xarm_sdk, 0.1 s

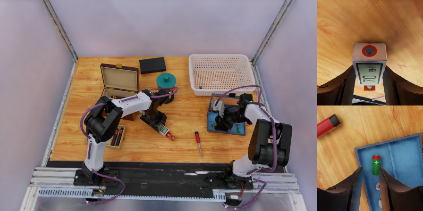R 264 -270 50, 19 65 -74, 94 -34 -5, 25. L 260 20 21, -1 -6 -100, 78 -62 3, 40. Camera -167 0 976, 50 3 -86, 2 -100 -2
right.set_servo_cartesian([264.4, -269.9, 50.1, -176.2, -42.2, 67.9])
right.set_gripper_position(253)
left.set_servo_cartesian([259.9, 19.5, 21.3, 178.1, 3.0, 51.5])
left.set_gripper_position(400)

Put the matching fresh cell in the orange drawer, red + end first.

right.set_servo_cartesian([271.4, -267.7, 40.5, -178.9, -42.5, 70.6])
right.set_gripper_position(249)
left.set_servo_cartesian([253.3, 32.6, 6.4, 182.2, 1.1, 51.6])
left.set_gripper_position(0)
